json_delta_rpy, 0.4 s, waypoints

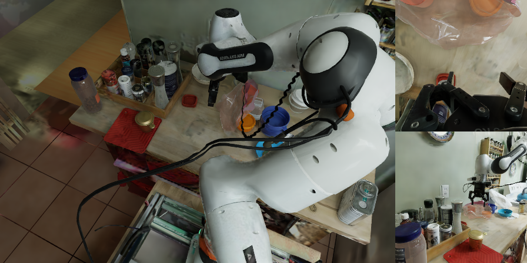R 464 238 126, -5 8 -100, -95 -31 2, 85. Camera -193 -16 878, 53 25 -81, 43 -90 0

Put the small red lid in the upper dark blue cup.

{"arm": {"position": {"x": 43.7, "y": 102.4, "z": -54.4}, "rotation": {"roll": 0.4, "pitch": -0.9, "yaw": -1.3}}}
